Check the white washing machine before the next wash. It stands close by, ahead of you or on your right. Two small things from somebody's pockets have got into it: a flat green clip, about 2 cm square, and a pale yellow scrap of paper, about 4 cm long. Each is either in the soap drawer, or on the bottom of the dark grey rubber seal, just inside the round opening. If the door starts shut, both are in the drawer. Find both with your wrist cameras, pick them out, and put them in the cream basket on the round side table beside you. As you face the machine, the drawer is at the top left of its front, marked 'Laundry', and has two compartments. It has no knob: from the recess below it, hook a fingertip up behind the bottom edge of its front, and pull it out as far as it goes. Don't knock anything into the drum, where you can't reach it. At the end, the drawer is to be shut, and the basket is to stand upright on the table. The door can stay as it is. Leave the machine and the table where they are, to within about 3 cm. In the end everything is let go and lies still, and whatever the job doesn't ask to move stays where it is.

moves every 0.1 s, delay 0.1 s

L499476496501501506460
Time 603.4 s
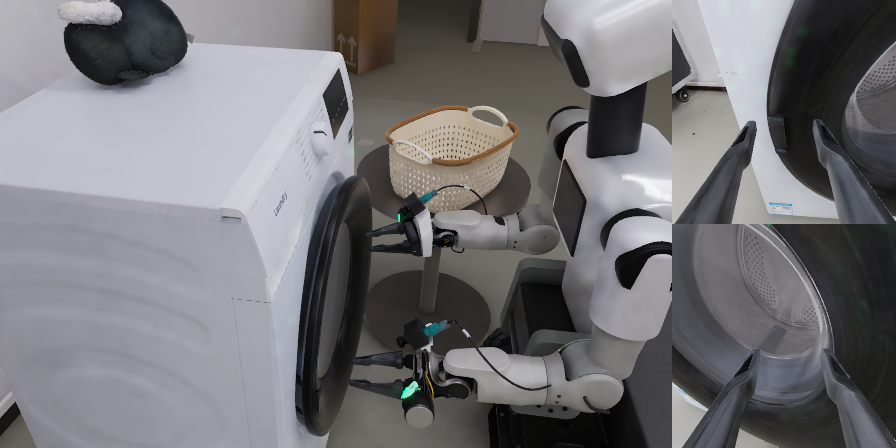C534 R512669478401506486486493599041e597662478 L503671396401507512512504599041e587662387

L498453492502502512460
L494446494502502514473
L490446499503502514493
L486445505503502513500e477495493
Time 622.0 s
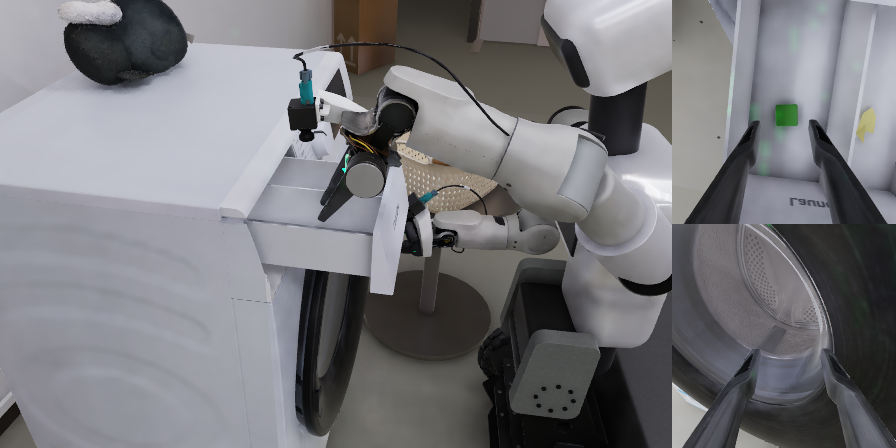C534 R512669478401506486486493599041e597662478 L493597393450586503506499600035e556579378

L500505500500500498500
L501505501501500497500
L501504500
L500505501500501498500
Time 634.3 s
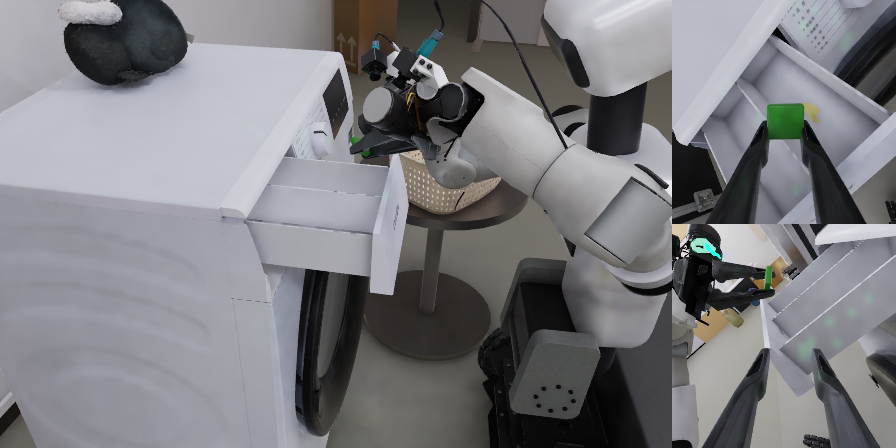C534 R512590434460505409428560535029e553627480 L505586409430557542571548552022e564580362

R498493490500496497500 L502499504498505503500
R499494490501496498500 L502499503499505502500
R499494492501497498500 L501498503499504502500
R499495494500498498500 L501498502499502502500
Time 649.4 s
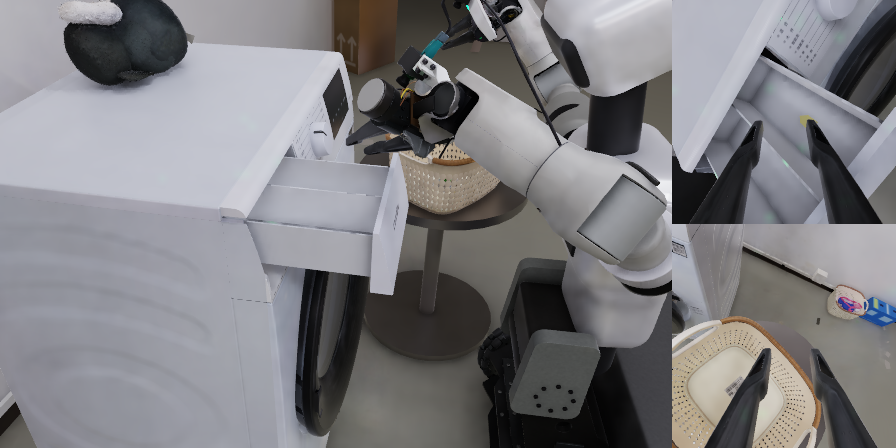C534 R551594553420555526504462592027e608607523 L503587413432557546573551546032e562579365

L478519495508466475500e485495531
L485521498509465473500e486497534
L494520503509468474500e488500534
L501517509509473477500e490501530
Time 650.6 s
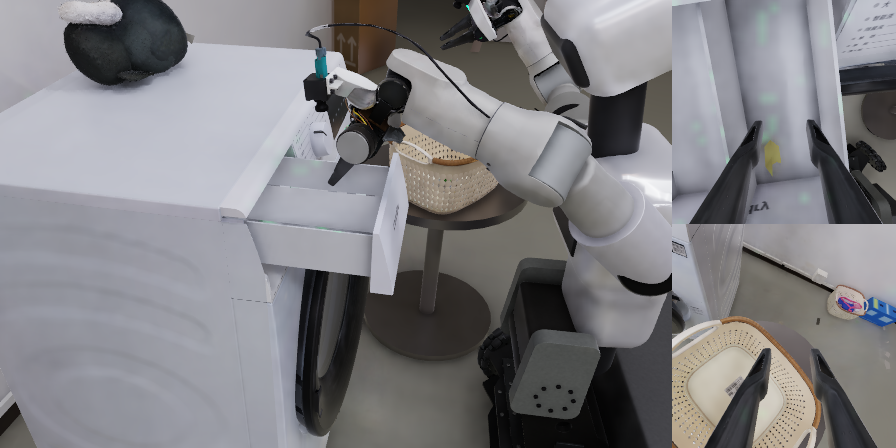C534 R551594553420555526504462592027e608607523 L497598415454587516532499595032e554578386

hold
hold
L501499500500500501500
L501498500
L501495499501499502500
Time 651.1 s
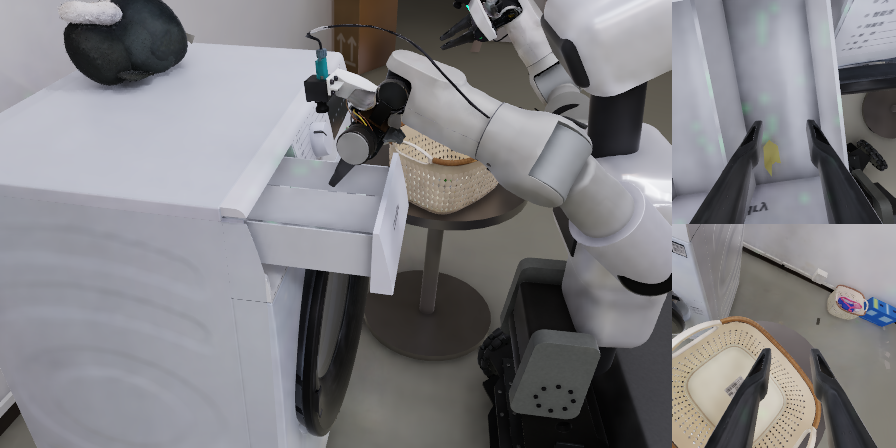C534 R551594553420555526504462592027e608607523 L497598415454587516532500595032e554578386

L502495499
L502496499500499502500
L501497499
L501497499
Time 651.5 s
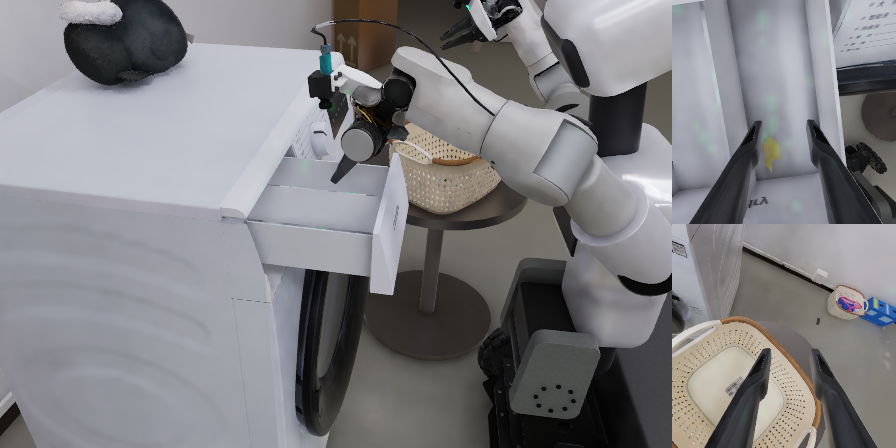C534 R551594553420555526504462592027e608607523 L498597415452586516531500595032e555577385

L501496498501499501500
L501496498
L502496498
L502496498500499502500e500501494
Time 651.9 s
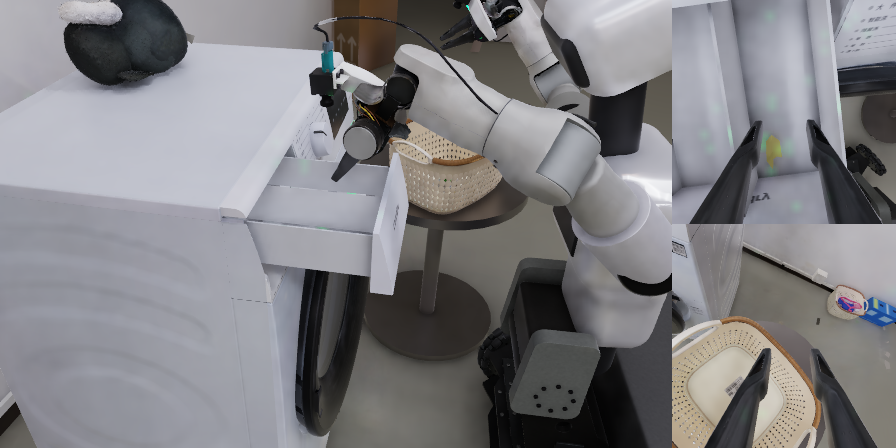C534 R551594553420555526504462592027e608607523 L498596414452586516531499595032e556577384

L501497499e499502495
L502499499
L502499498
L502497497501499500500
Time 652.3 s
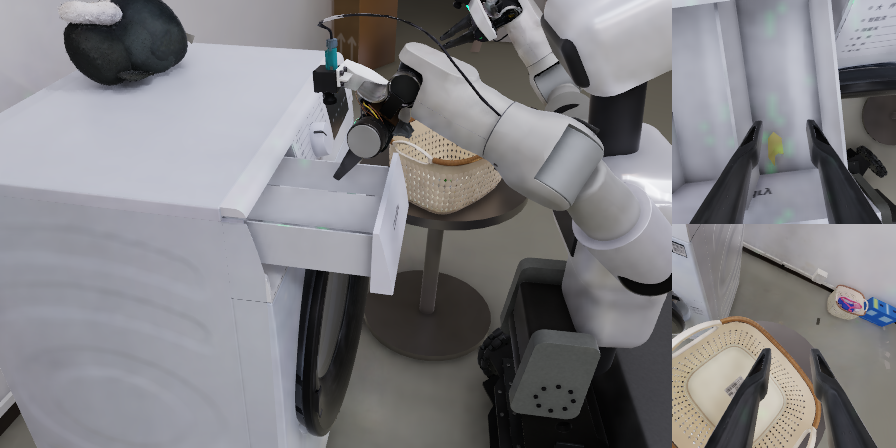C534 R551594553420555526504462592027e608607523 L499595413450585516530500595032e556577383

L502497497
L502497497
L501498498
L501498498500499500500
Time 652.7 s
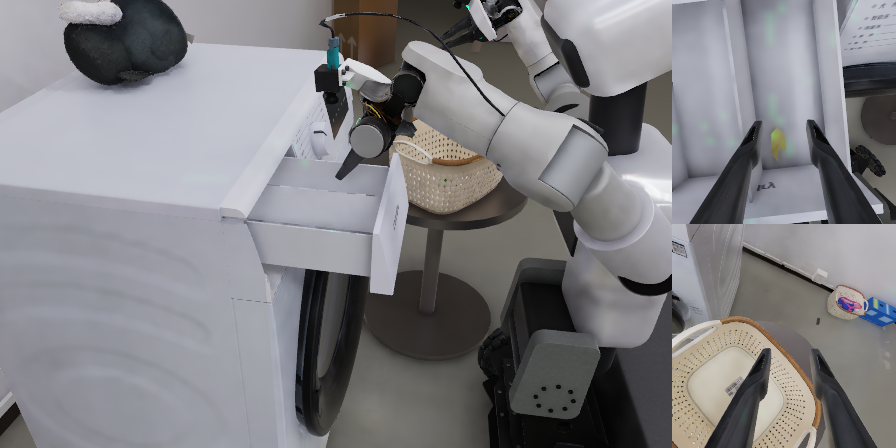C534 R551594553420555526504462592027e608607523 L499594412450585516529499596032e556577382

L501498497
L501498496
L501498496499499500500
L502498497
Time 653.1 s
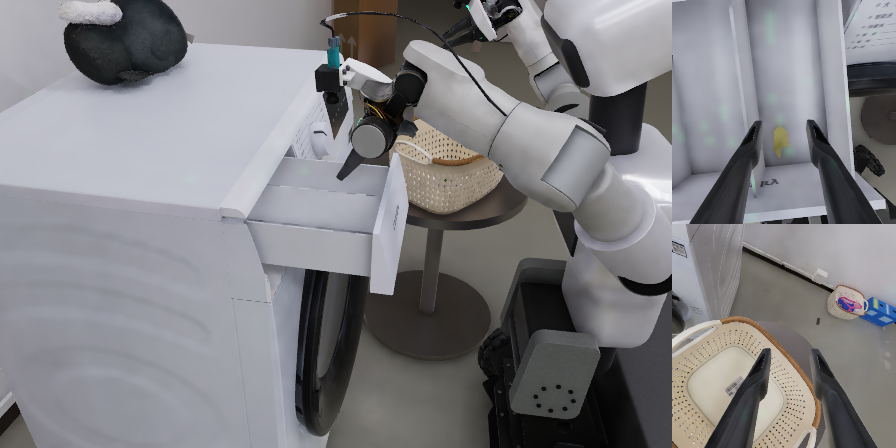C534 R551594553420555526504462592027e608607523 L500594411451586515528499596032e557577381

L501499498
L501499497500499499500
L501499496
L501499497
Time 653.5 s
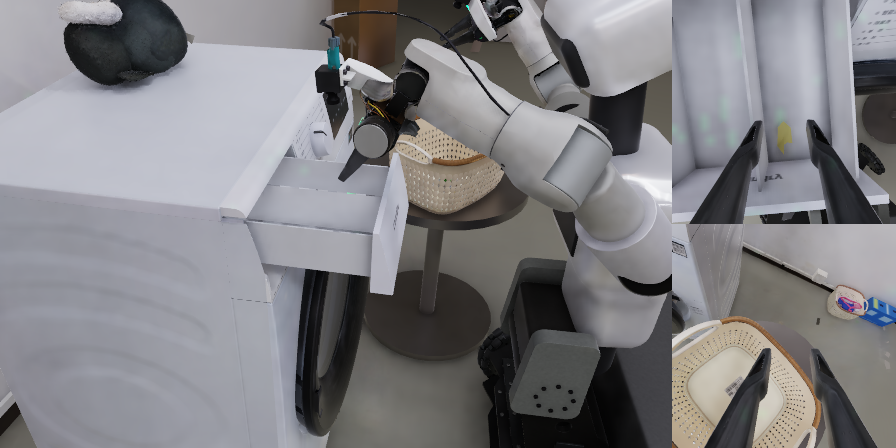C534 R551594553420555526504462592027e608607523 L500593410452586514527499596032e557577381

L501499496
L501499496500499500500
L501499497
L501499497
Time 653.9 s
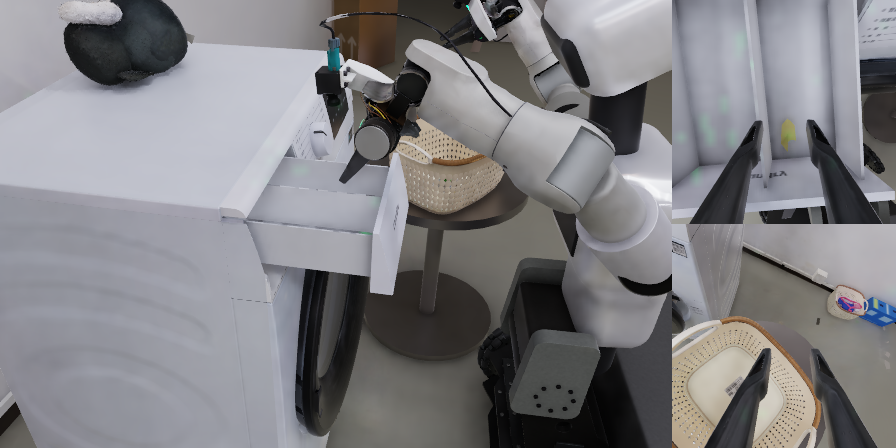C534 R551594553420555526504462592027e608607523 L500593409452587514527499596032e557576380

L501499496499499499500
L501499496
L501500497
L501500496
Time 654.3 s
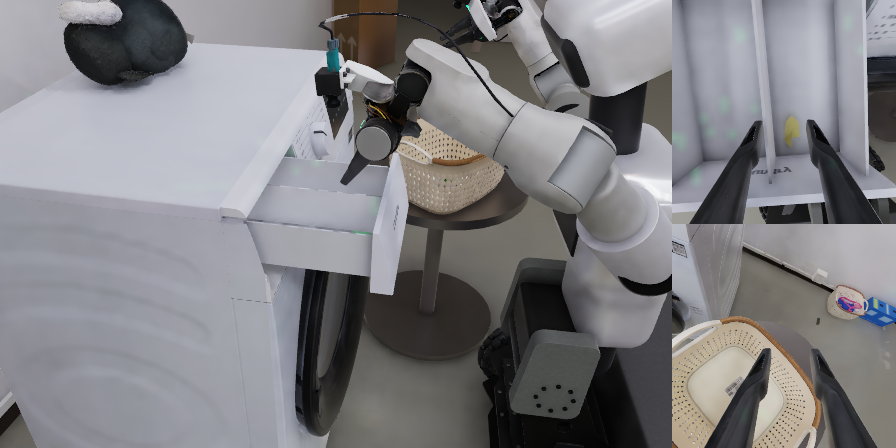C534 R551594553420555526504462592027e608607523 L501593407453587513526500597032e557576380

L500499497
L500499497500499500500
L501500497
L501500496
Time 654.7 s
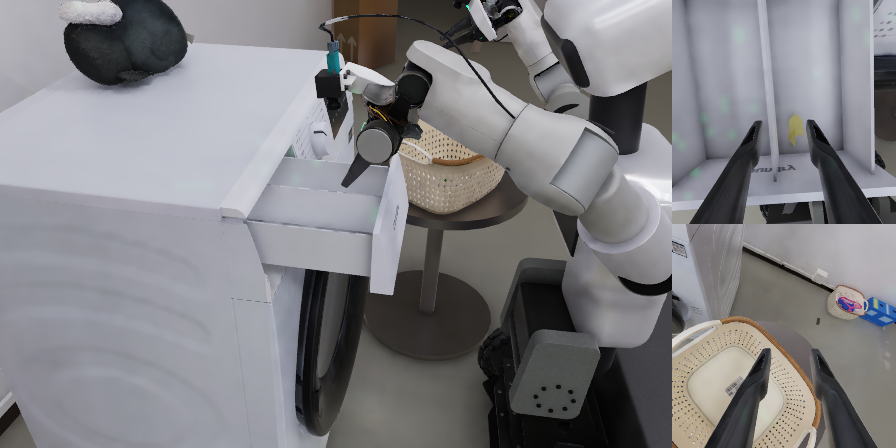C534 R551594553420555526504462592027e608607523 L501594406453588513525500597032e558576379

L500500496500499500500
L500500496
L501500497
L501500497500499499500
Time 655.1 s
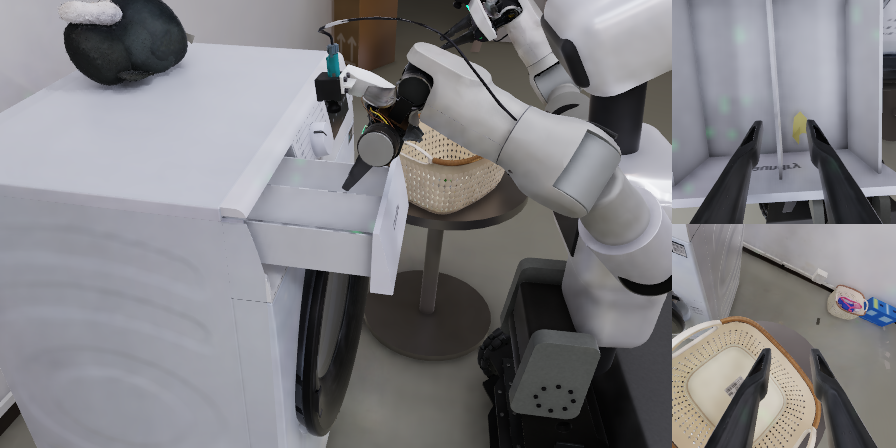C534 R551594553420555526504462592027e608607523 L501594405454588512524499597032e558576378

L501500497
L501501497
L501501496499499499500
L500500496
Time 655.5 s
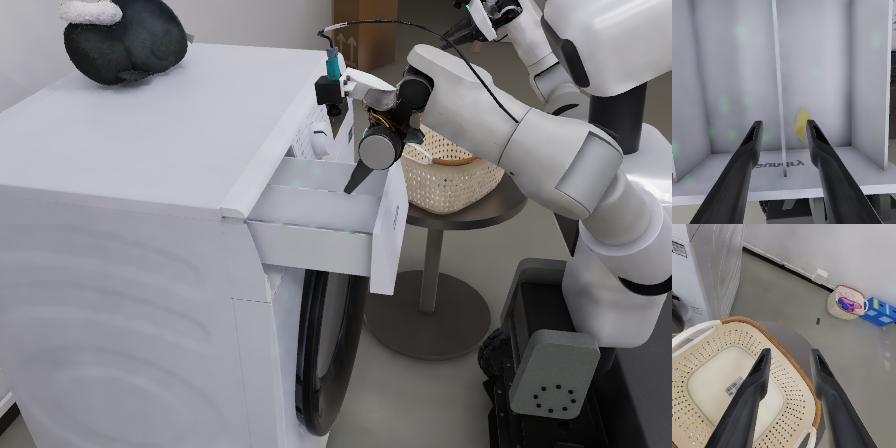C534 R551594553420555526504462592027e608607523 L502594404455589512523499597032e558576377

L500500498
L501501498500500499500
L501502497
L500503497500500499500
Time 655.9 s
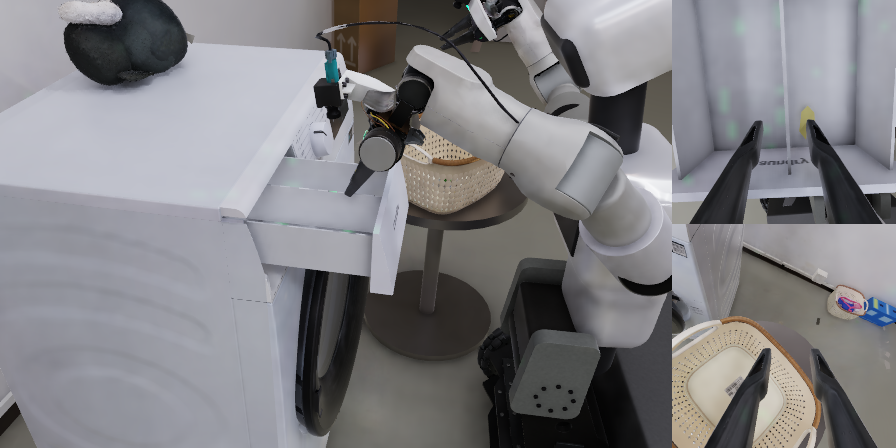C534 R551594553420555526504462592027e608607523 L502595403456589511523499597032e558577377

L500503498499500498500
L501503498
L501502499
L500502498500500499500
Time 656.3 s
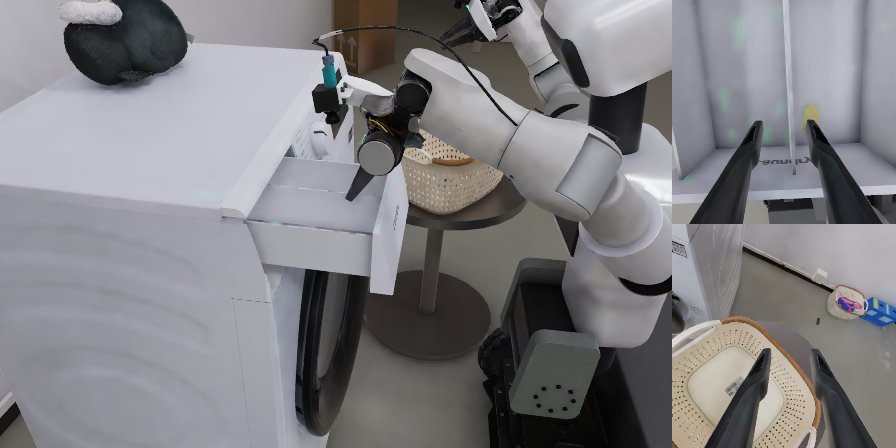C534 R551594553420555526504462592027e608607523 L502596402459590510523500597032e558577377

L500502499
L501504499500500498500
L501504499
L500504499499499498500
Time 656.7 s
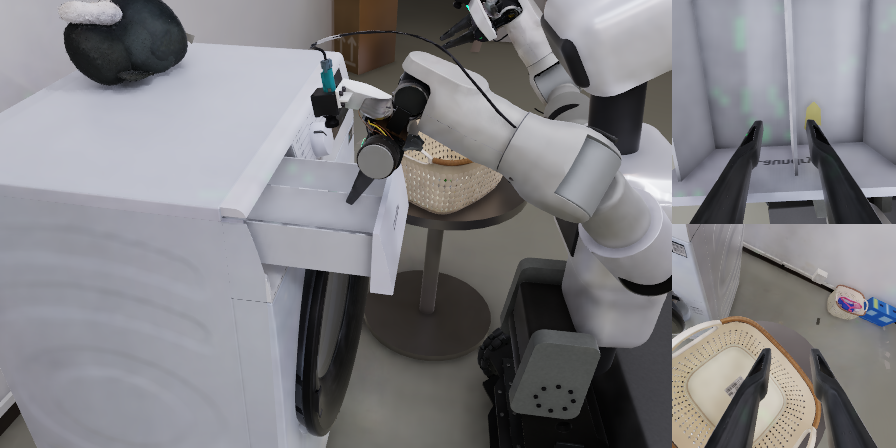C534 R551594553420555526504462592027e608607523 L502597401460591510523499597032e557577377

L500503499
L500503500500500499500
L501504499500500498500
L501504499
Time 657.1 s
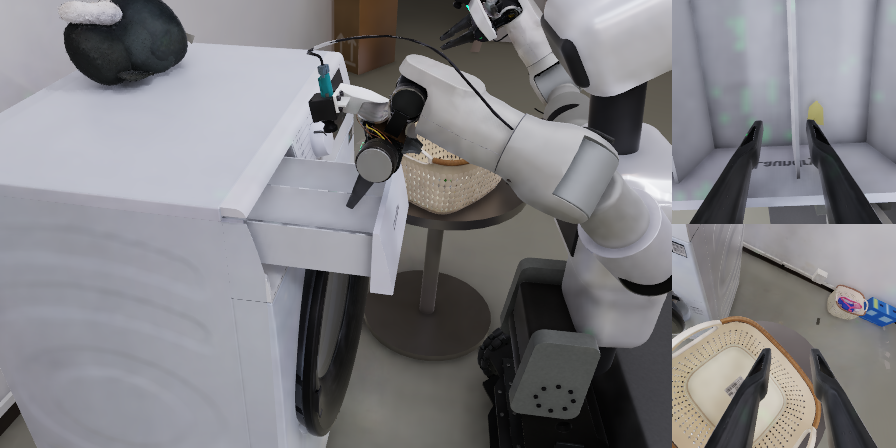C534 R551594553420555526504462592027e608607523 L502598401462592509523500597032e557577377

L500504499500500498500
L500504500
L500503500
L500503500499500499500
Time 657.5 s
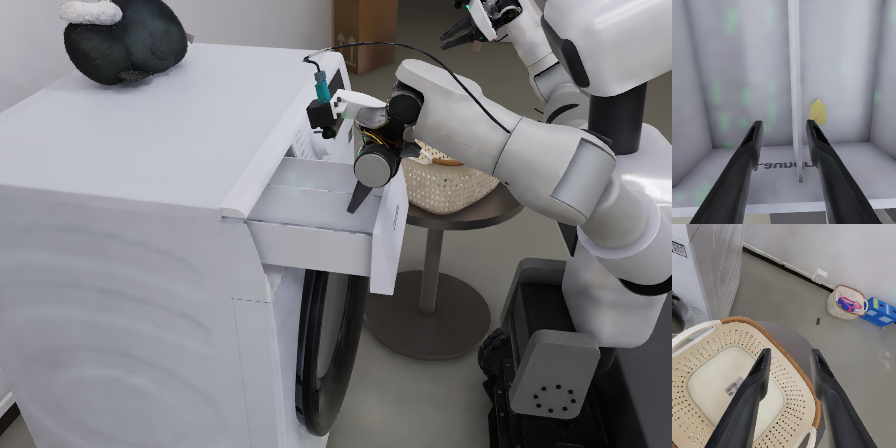C534 R551594553420555526504462592027e608607523 L502600401465593509523499597032e557578377

L500503500e501498504
L501504500499500498500
L501502499
L500503500499500498500
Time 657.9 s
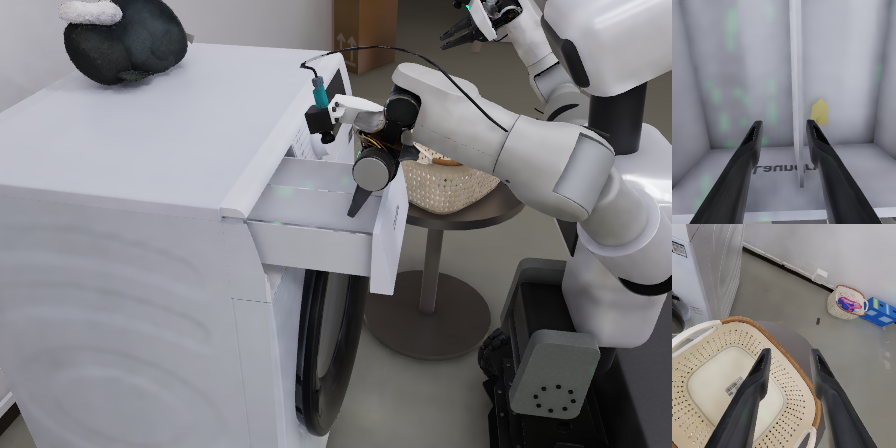C534 R551594553420555526504462592027e608607523 L503601401467594508522500597032e557578378

L500503500
L500503500
L500504500500500499500
L500504499500500498500
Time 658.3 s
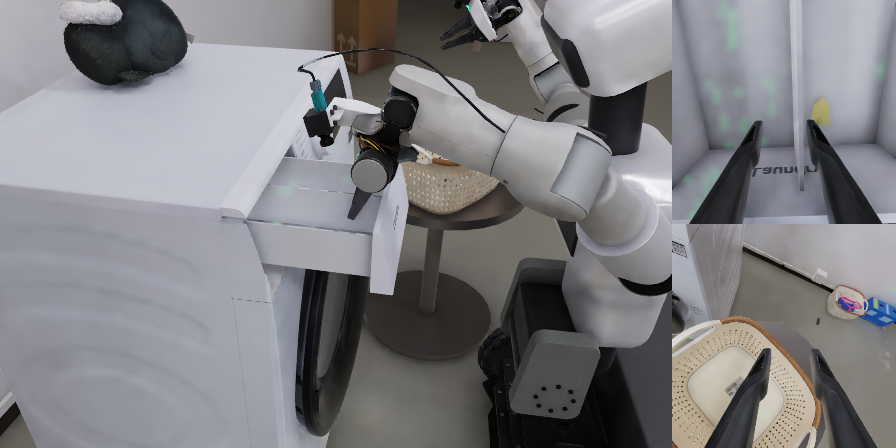C534 R551594553420555526504462592027e608607523 L503602401469595507523500597032e556578378

L501504499
L501504500499500499500
L500503500
L500503500499500498500
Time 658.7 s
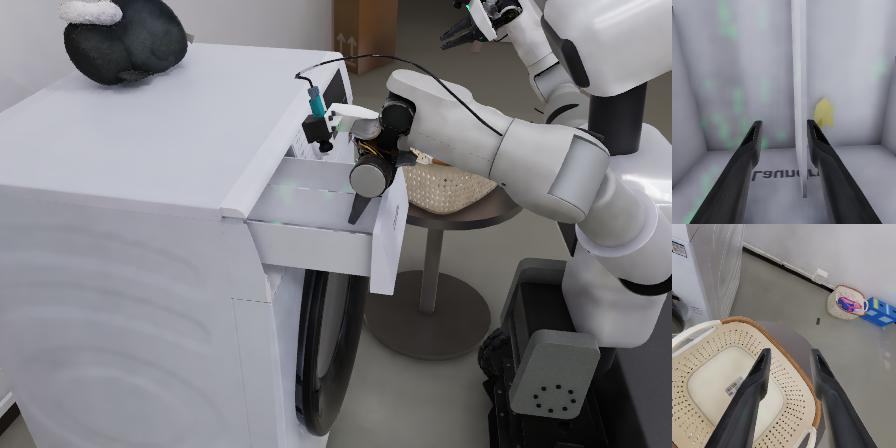C534 R551594553420555526504462592027e608607523 L503604400470595507523500597032e556578378

L500503500
L500504500
L500504499499500499500
L500504499499499498500
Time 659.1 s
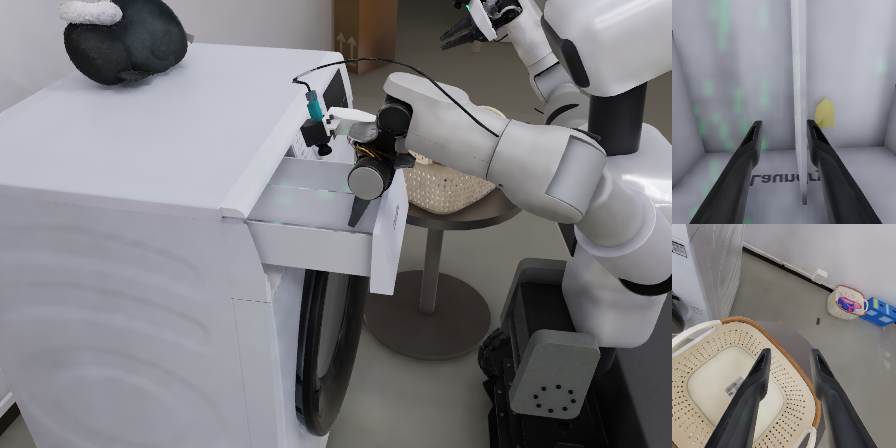C534 R551594553420555526504462592027e608607523 L503605400472596506523501597032e555579378

L500503500
L501503500500500498500
L501503499
L500504499499500498500
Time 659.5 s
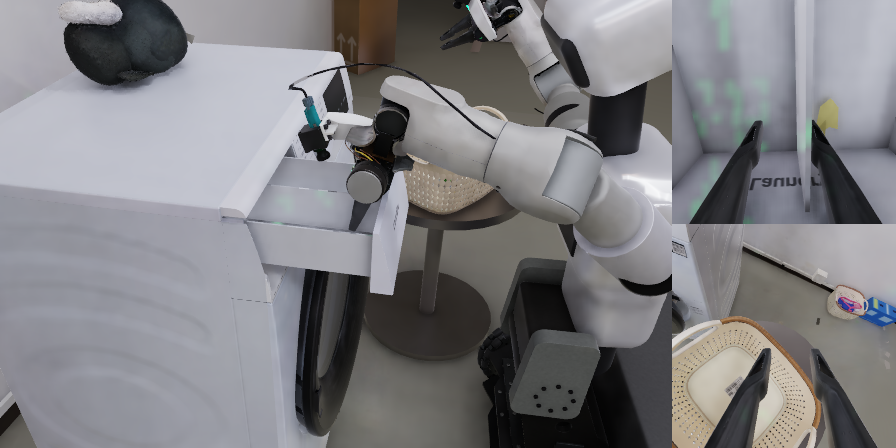C534 R551594553420555526504462592027e608607523 L503606400475597505522501598032e555579379

L500504499
L500504500499500498500
L500503500
L501503500500500498500
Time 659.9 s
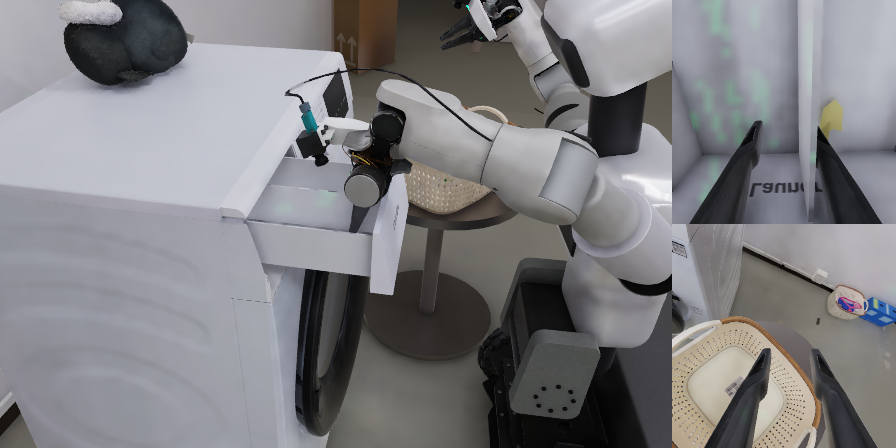C534 R551594553420555526504462592027e608607523 L503607400477597504522501598032e554580379

L501504499
L500504499499500498500
L500504499
L500504500499500498500
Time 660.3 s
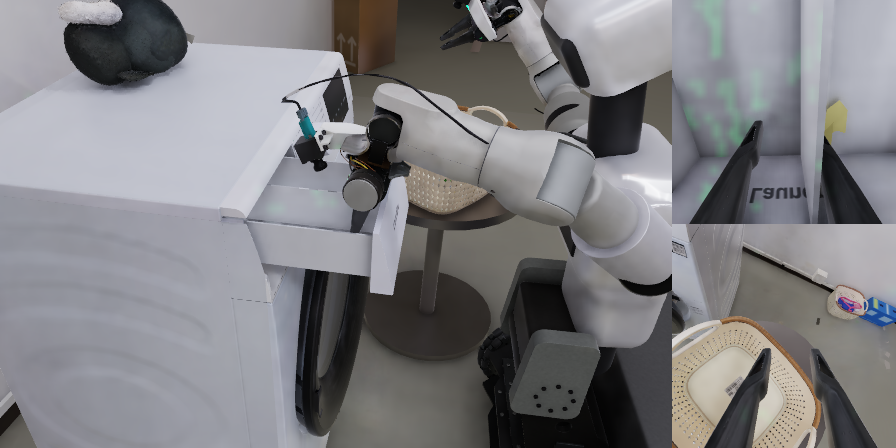C534 R551594553420555526504462592027e608607523 L503609400480598503522501598032e554581380

L500504500500500497500
L501504500500500497500
L501503500
hold
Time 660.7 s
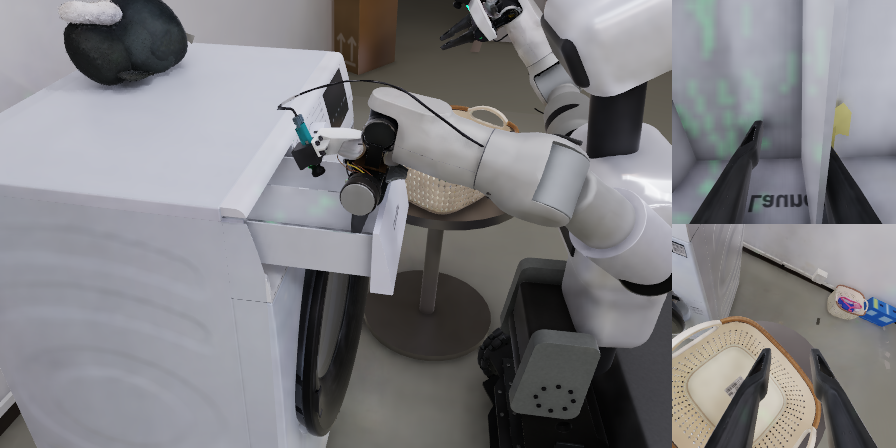C534 R551594553420555526504462592027e608607523 L503610399484599503522501598032e553581380

L500502500
L500502500
L500502500
L500502500
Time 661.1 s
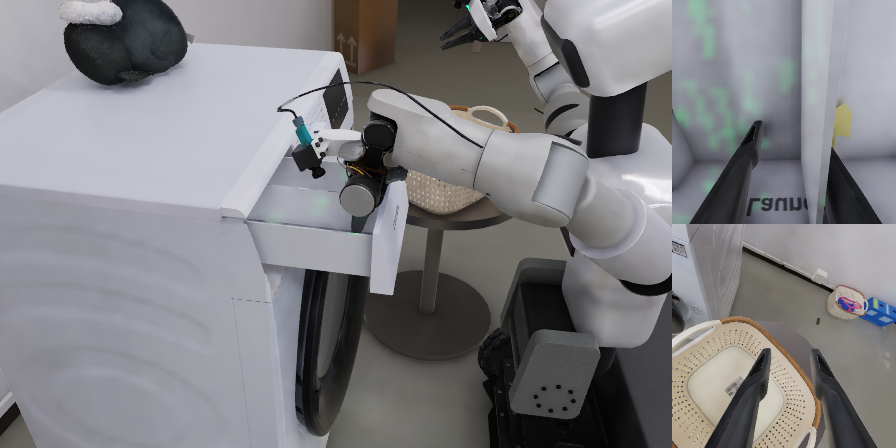C534 R551594553420555526504462592027e608607523 L503611400484599503522501597032e553581380

L499503500
L499503500
L500502500
L500500500
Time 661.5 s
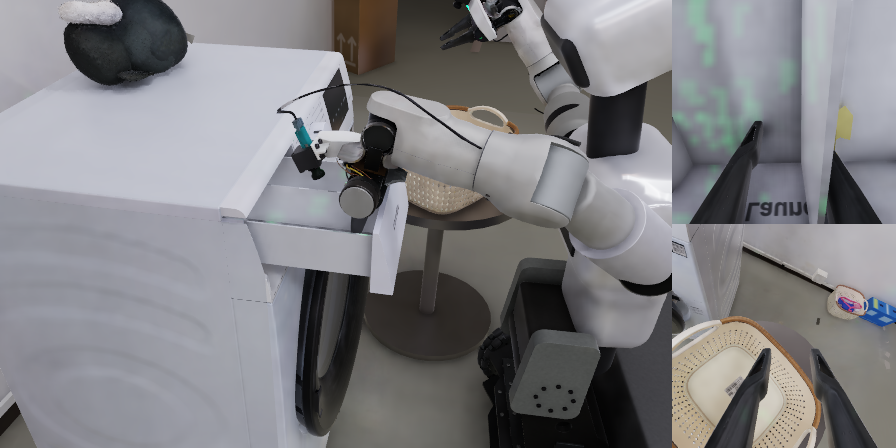C534 R551594553420555526504462592027e608607523 L503611400484599503522501598032e553582380

hold
hold
hold
hold
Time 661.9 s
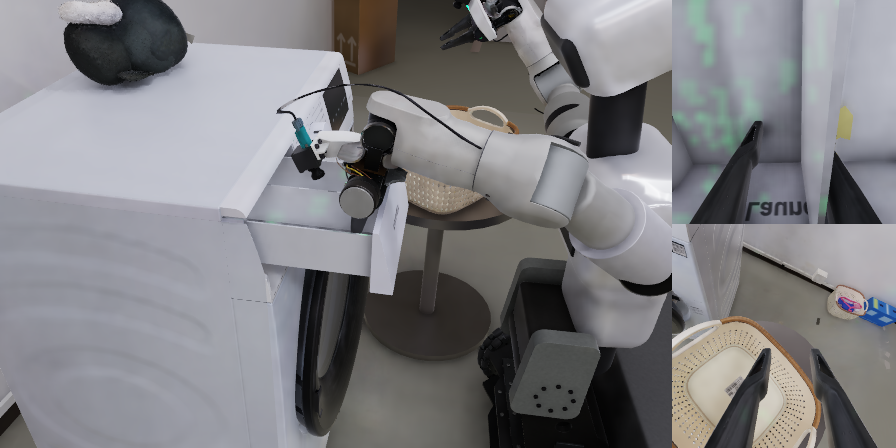C534 R551594553420555526504462592027e608607523 L503611400484599503522501598032e553582380

L500502500
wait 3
L500501502
L501500503
L501499504
L501499505
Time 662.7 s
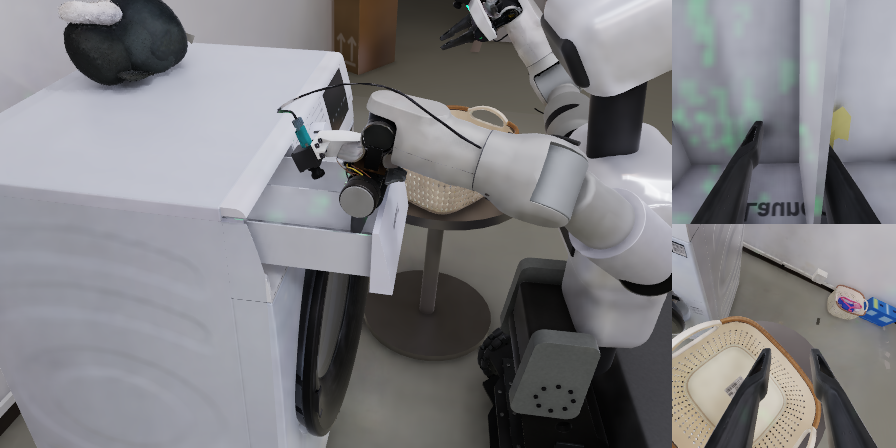C534 R551594553420555526504462592027e608607523 L503611400484599503522501598031e553582380

L501499504
L500501503
L500502504
L500502504
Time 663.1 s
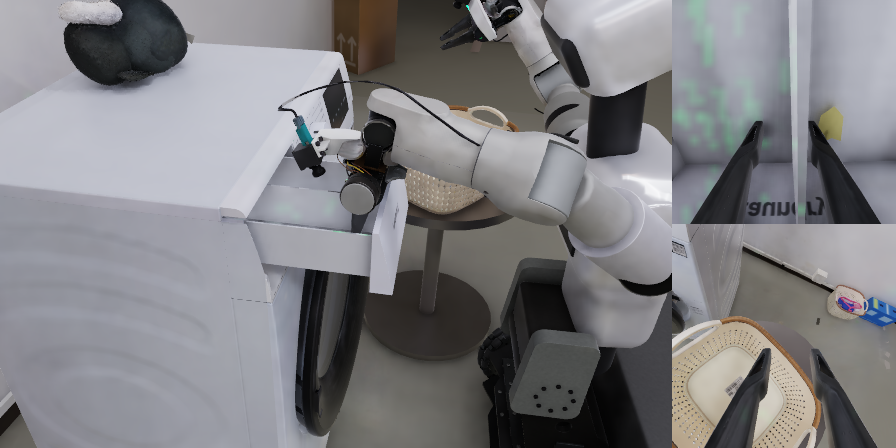C534 R551594553420555526504462592027e608607523 L503611401484599503522501598031e552581381

L501501504
L501501504
L501500504
L501500504
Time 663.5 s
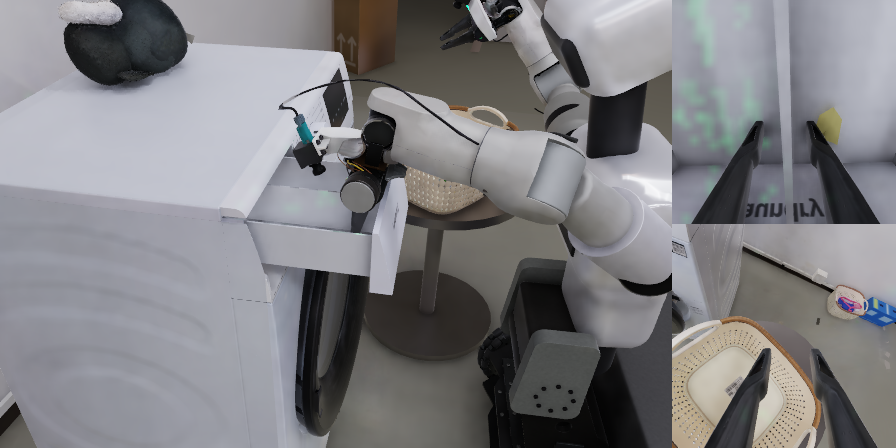C534 R551594553420555526504462592027e608607523 L503611402483599503522501598031e552581382

L501500505
L501500504
L501502503
L501501504
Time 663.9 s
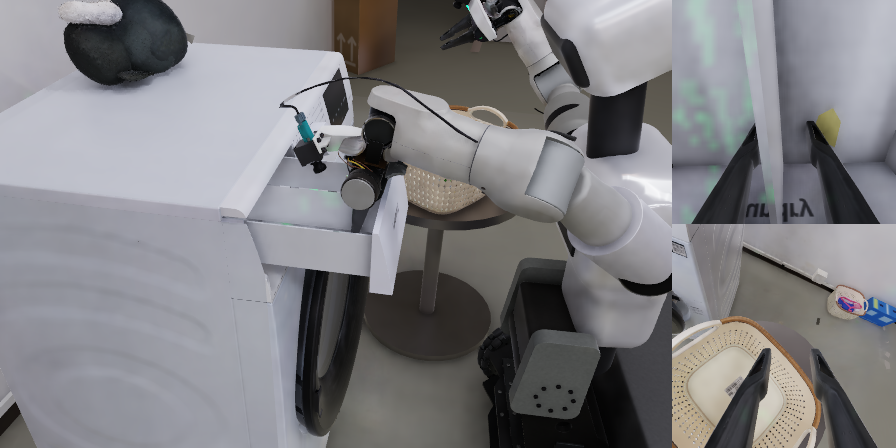C534 R551594553420555526504462592027e608607523 L504611404484599503522501598031e552581383

L501501504
L501501503
hold
L501500501
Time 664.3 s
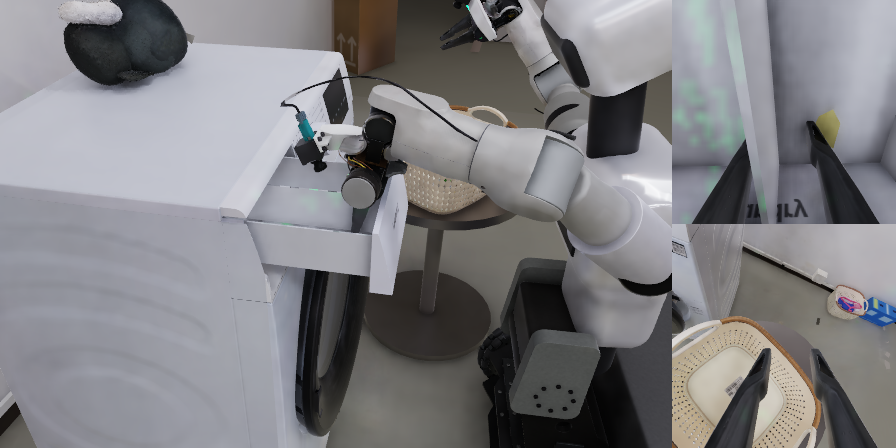C534 R551594553420555526504462592027e608607523 L504611405483599503522501598030e552581383

hold
L500500500
hold
hold
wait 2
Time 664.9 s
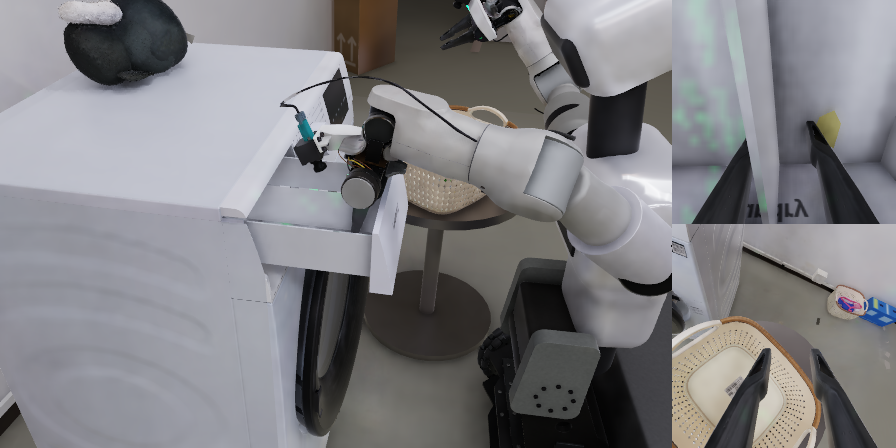C534 R551594553420555526504462592027e608607523 L504611404484599503522501598030e552581383

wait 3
L500497499500500502500
L499493498501500504500
L498482498503500509496
L499475499504500512500
L499471499504501514500
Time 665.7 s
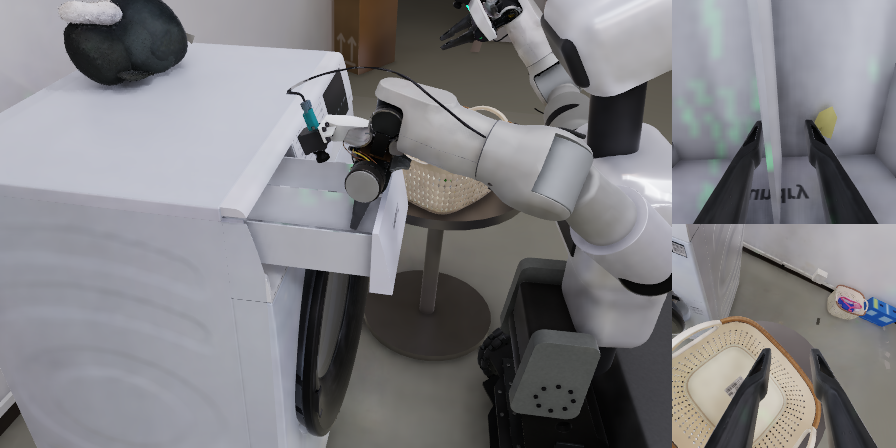C534 R551594553420555526504462592027e608607523 L503607404476597505522500597028e554579381

L499470500504501514500
L500471504503502514500
L500473508503503513500
L501483507502503508500
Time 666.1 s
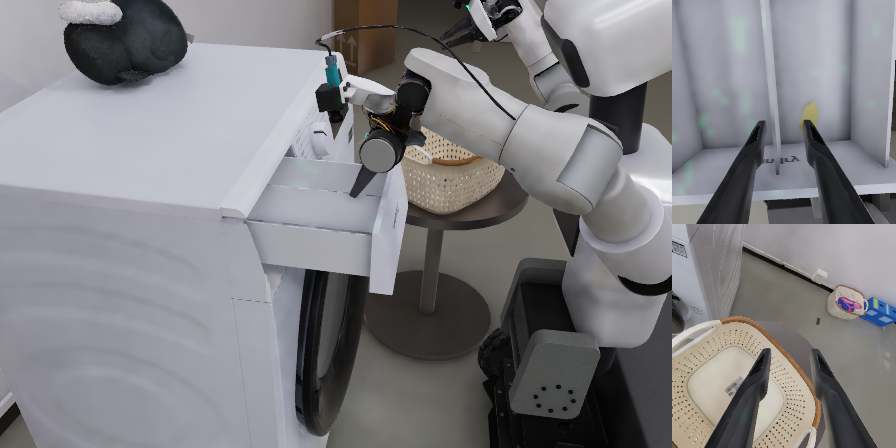C534 R551594553420555526504462592027e608607523 L503595405458590511525500597027e558576378

L501493505501501504500
L501497504
L501496504501501501500
L501496504
